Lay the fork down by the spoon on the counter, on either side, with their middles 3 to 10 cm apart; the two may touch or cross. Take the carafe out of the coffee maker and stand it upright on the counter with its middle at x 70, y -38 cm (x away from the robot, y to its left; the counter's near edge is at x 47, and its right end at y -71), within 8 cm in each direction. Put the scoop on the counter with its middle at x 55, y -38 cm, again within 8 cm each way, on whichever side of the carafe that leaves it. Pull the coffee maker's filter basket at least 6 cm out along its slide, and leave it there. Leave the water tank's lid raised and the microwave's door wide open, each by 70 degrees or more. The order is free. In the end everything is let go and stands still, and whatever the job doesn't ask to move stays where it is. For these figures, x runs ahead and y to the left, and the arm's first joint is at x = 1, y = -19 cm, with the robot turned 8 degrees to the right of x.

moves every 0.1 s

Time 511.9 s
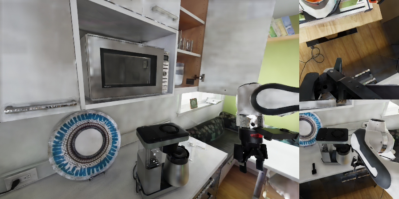C512 R602593349497595468404489475087e666523271

R499505512501499501500
R497510523503498502500
R495515533504496502500
R493515534505494503500
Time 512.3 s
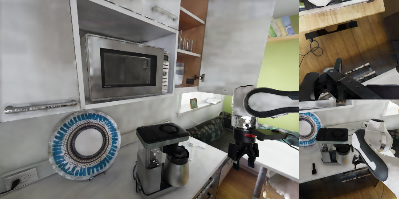C512 R600597359496596472406487470087e664520275

R494510525505496502500
R495511524505496503500
R493513527505495503500
R493515528505496503500
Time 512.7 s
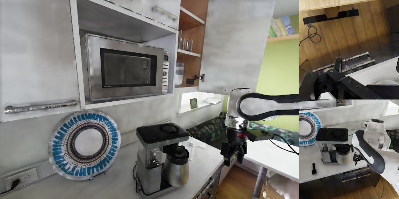C512 R598601368494597478408486464087e661518280

R492515529505495503495
R491512530506494503495
R493512527505496503500
R492514529505496503493
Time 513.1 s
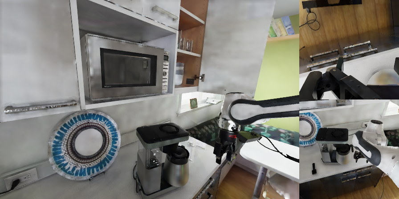C512 R594608381490599486412485455082e657515288

R491513530506495503493
R492512527505495503494
R492514528504495503494
R491513530505495504493
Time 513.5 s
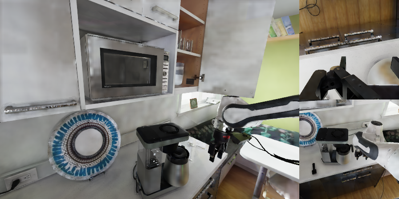C512 R591613393487599492416485448071e654514296

R491513528505496503495
R491514528505495503493
R491513530506495503493
R492512528505496503494
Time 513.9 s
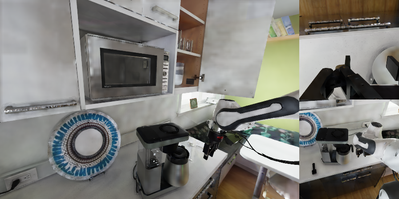C512 R588619405483599499421486441061e649513304

R490514528505495503494
R490513530505494504493
R492513528505496504493
R492514528505496504491
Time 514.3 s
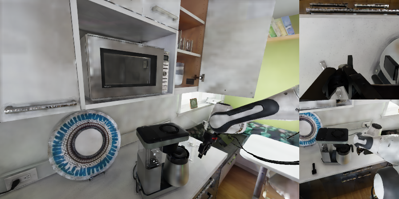C512 R584625416479598505426487434054e644514314

R489512529506495504494
R491513528505495503495
R491514529505495503496
R490513530505495504495
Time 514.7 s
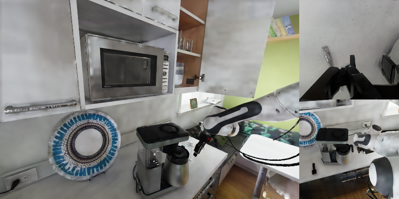C512 R580630427474596511431489428046e638516322

R492512528505496504500
R492514529505495503500
R490513530506495503500
R491512528505496503500
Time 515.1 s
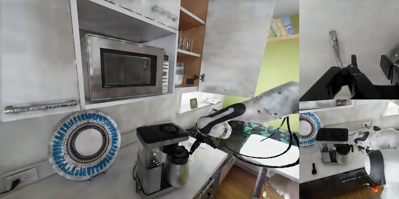C512 R577636439469594516437492423044e633520331

R491514529505495504500
R491513530506494504500
R491512529505496504500
R490514527505496503500
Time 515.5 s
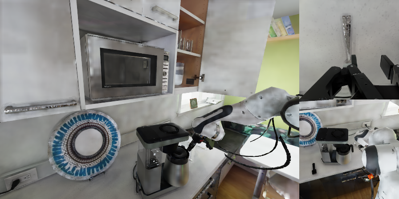C512 R574641449464591520442495419044e628524340

R489511525505495503500
R492511524504496503500
R494509518503498503500
R494507513503498502500
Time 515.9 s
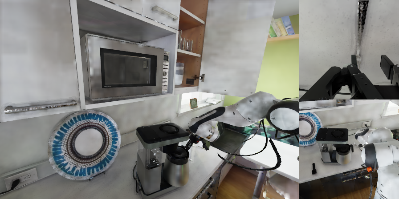C512 R571645458459588523447497415044e626530348

R494506509
R494506509501499501500
R495505508
R497504507501499501500
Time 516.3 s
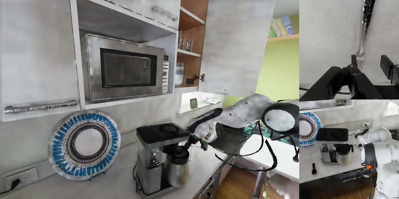C512 R569648461458588523449498414044e625532351

R497504506
R497504507502500501500
R496504507
R497503505
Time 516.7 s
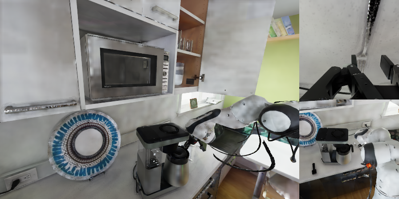C512 R567650463457587525449500414044e624534353

R499501503
hold
hold
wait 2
R501508498500500500493
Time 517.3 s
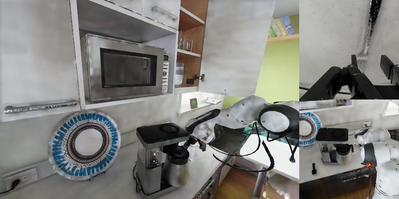C512 R567650464457587525449499414043e624534353

R502514497500502500493
R503516497501503500494
R501508499
R500505499
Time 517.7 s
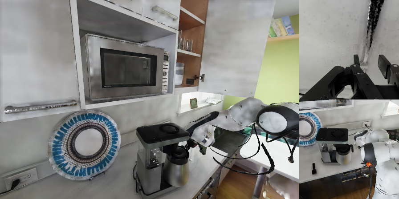C512 R568655462458587526447500415036e623536355

R501506500
R501509500
R500508501
R500507501
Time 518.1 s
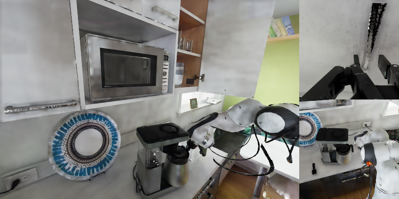C512 R568658462458587526447500415036e623537356

R500507501
R500505501500500500463
R500502501500500500463
R500500501500500500465
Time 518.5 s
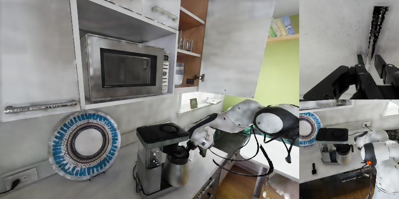C512 R568660462458587526447500415025e623538357

R500500501500500500475
R500500500500500500484
R500500500500500500493
R500500500500500500493
R502487502500500500493
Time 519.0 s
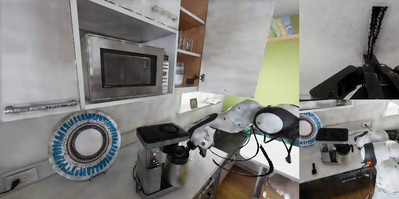C512 R568660462458587526447500415007e623538357

R504474503
R516472508
R526481511
R525494511
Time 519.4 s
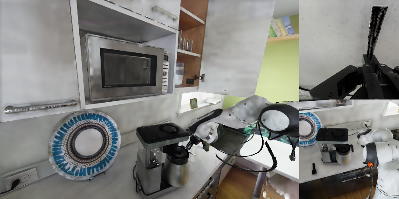C512 R576650466458587526447500415007e627534354

R522496513
R523497515
R529500517
R530500517
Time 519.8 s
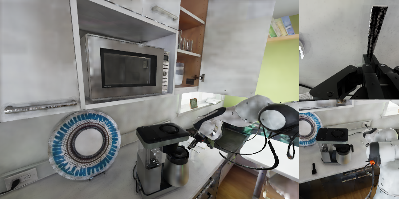C512 R587650473458587526447500415007e630535357

R527499517500499500493
R526500516
R528501517
R526502516
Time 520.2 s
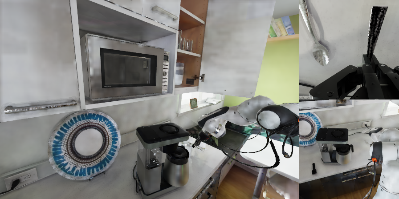C512 R598650479457587526447500415007e634537360

R524502515500499500493
R513501508
R506507505
R503512503
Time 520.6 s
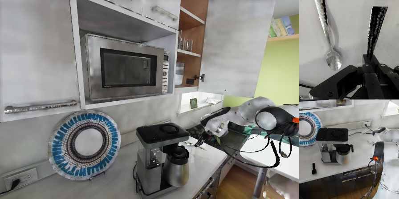C512 R603651482457587525448499414007e636539362

R506514505
R506510505
R502503503
R500504501
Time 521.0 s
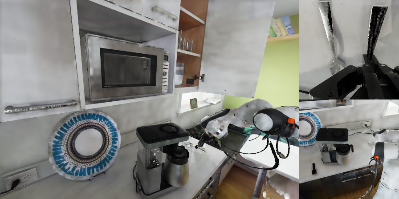C512 R606656484457587525448500414007e636542365

R499505501
R501508502
R501507502
R500506502
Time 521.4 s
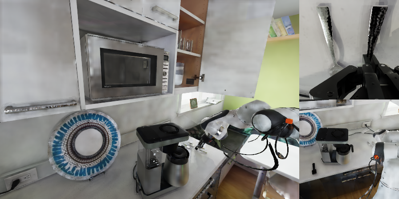C512 R606659484457587525448499414007e636543366

R499503501
R499502501500500500515
R500501501500500500515
R500500501500500500515
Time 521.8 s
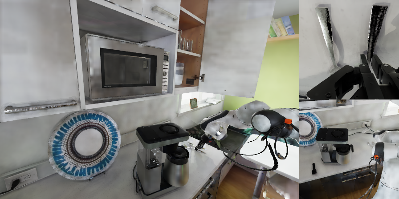C512 R606660484457587525448500414019e636544366

R500500500500500500507
hold
hold
R501488495501499501500
R502476490
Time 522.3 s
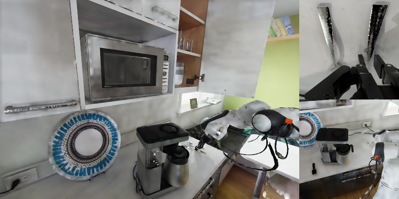C512 R606657483457586526449500414022e637542365

R496467477503499504500
R490468468504499506500
R485478466505500506500
R485483470505500505500
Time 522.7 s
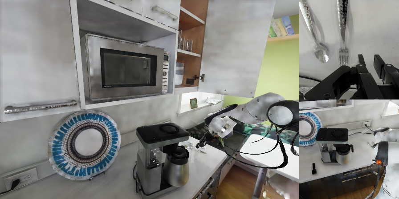C512 R603646473451582529450500414022e639532355

R485487475504500505500
R486487474504499505505
R486486473504499505505
R485486474504500505500
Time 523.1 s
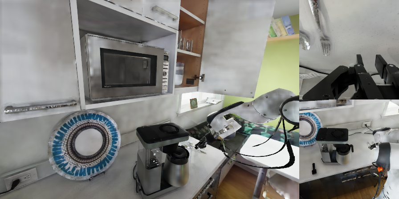C512 R595640461444576533451501413027e639525345

R485486473504500504500
R485486473504500505500
R486487474504500504500
R486486474504499504507
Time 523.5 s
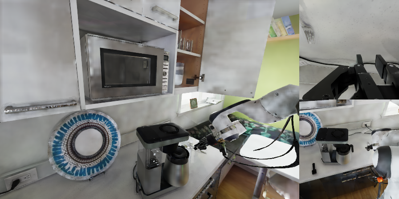C512 R588634451439570537451503413028e639520336

R485486473504499505507
R486486473504500505506
R486486473504500505500
R484486472504499505500
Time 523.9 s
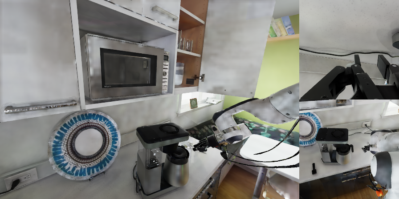C512 R582628440433563539452504412034e639517326

R485487474503499504500
R487487473503500504500
R485486475504500505500
R487488476504500504500
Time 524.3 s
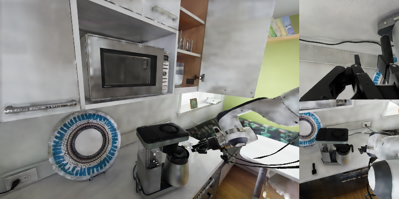C512 R575622430429557542453505412034e640515316

R493493484502500502500
R493495489501500502500
R492496490501500502500
R493495489502500502500
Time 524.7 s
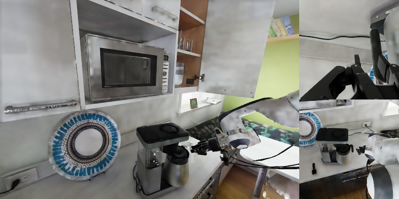C512 R572620426427554542453506412034e640514312

R495495490
R496497493501500501500
R496498494
R496498494501500501500
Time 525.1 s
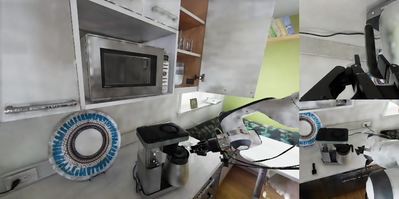C512 R570619423426552543453506412034e640514309

R497497493
R497497493501500501500
R499498496
hold
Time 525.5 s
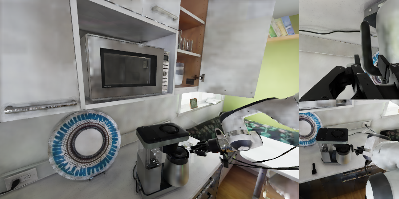C512 R569618421426551543453507412034e640514307

hold
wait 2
R491507504500502500500
R484513507500503500500
R485514508
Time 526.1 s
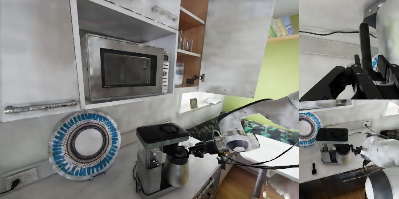C512 R565621422426551545451506413034e639514310

R489510509
R492505509501501500500
R491507507
R492508506
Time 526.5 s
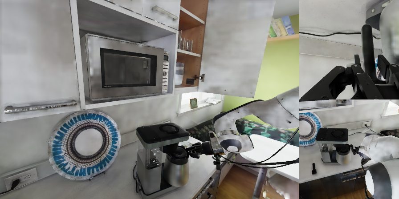C512 R561623424427550546451507413034e637515316

R494505505
R494505504
R494505504
R495505505
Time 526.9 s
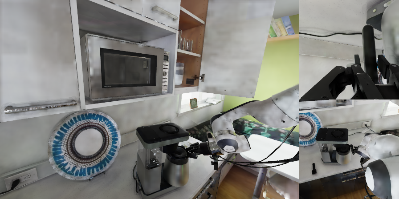C512 R559625426427550546451507413034e636516319

R496504504
R497502502499501500466
R498501500499501500466
R498501499500500500468
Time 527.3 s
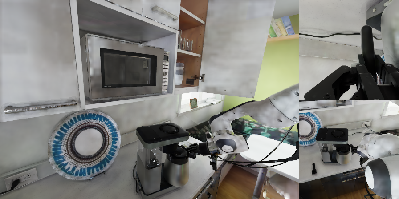C512 R558625426427550546450506413022e636516321

R500501501500500500477
R501501501500500500480
R501501501500500500480
R501501501500500500480
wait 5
R500498500
R500496500
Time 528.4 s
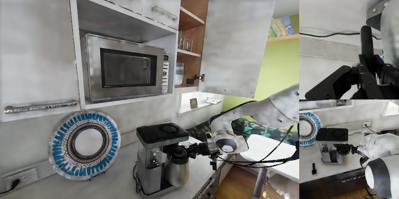C512 R558625426427550546451507413020e636516321

R501496501
R501496502
R502496505
R503496508
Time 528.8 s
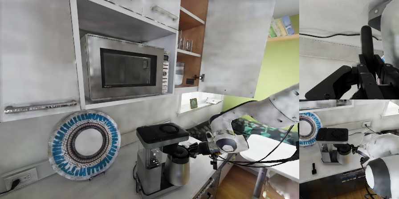C512 R559625427427551546451507413020e636516321

R505496515
R506496518
R509496523500501501490
R511496525500502501490
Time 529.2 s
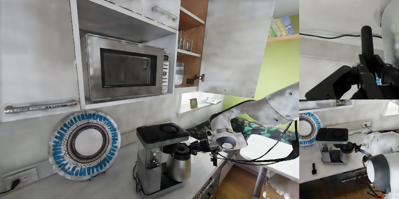C512 R563626434427551546450507414020e636517325

R514495529500503501490
R515495531500503501490
R508494520
R507494520500502501490
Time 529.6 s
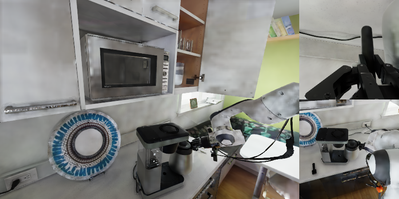C512 R570626446430551549447507416020e637519331

R510494523500503501490
R513494527500503501490
R513494528500503502490
R510494526500502502490
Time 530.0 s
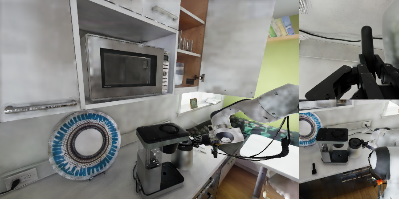C512 R576626455431552551443507418020e637521336

R509493524
R511493526501502501490
R511493527500503501490
R506491522
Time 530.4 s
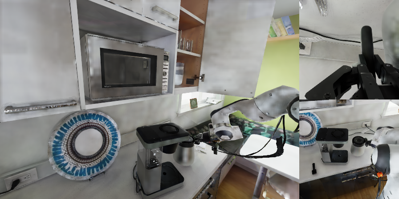C512 R582627465434552554441507420020e638523342

R507492523500502502490
R507494521
R506492519
R501497512501501502490
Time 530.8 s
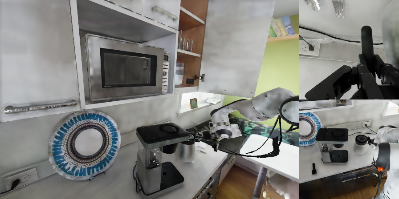C512 R588628474435552555439507421020e639526347

R497502505
R496506504
R497505505
R495501503
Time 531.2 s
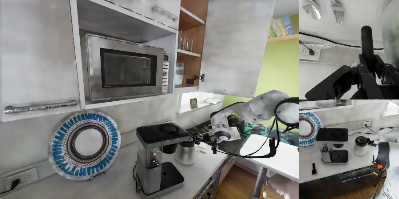C512 R588634475435552555439508421020e639529350

R495497502
R495496502
R495498502
R495499502
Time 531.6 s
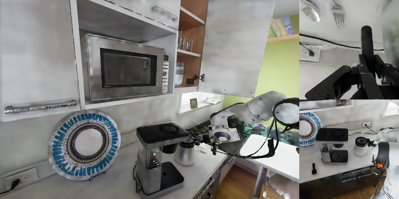C512 R588635475435552556438507422020e638529352

R496501501
R497501501500500502514
R498501501500500501514
R498501501500500501514
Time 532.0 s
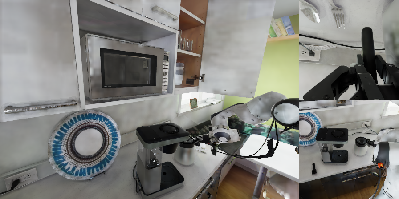C512 R588636476435551556438507422030e639530352

R497499501500500500508
R495497499
R495497499
R495497499
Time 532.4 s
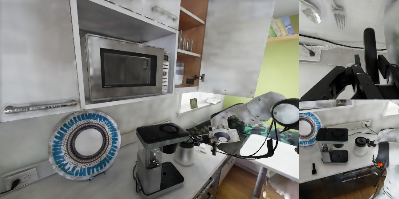C512 R588636476435551556438507422034e638530353

R496498499
R499499499
hold
hold
R508493491
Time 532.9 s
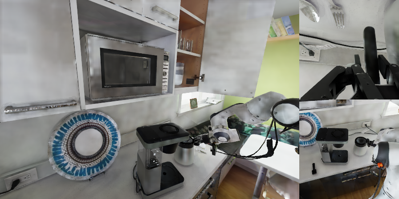C512 R587636475435551556438507422034e639529351

R516487483
R520482473497498497500
R518484470494496494500
R511489475494496494500
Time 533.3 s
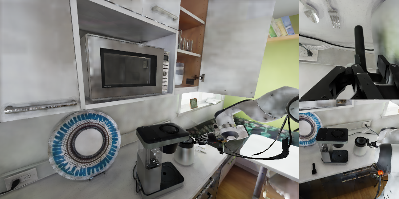C512 R594629465436557552441506420034e640523341

R506491474495497495500
R504493469495497494500
R502492468495496494500
R495489469496497494500
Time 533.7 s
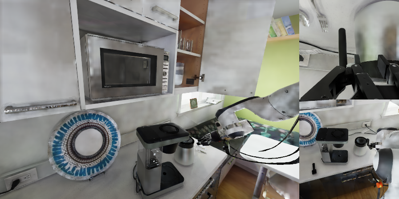C512 R594625453438565545445506416034e641518330

R490493470495497494500
R488494471495498494500
R486491472496498495490
R486491472497499496490
